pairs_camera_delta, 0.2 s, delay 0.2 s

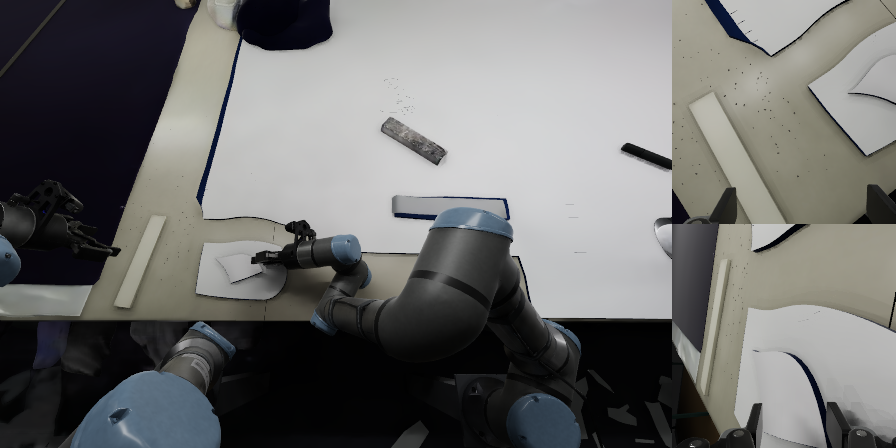R -230 113 862, -86 17 49, 52 22 83, 47. L -542 43 672, 16 22 96, 81 53 -25, 88. Camera 875, -1 -42 -91

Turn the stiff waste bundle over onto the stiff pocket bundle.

R: position x=+51 y=-38 z=-44 rotation rx=+0.1 ry=-0.2 rz=-0.1 grip=+1 | L: position x=+0 y=+0 z=+0
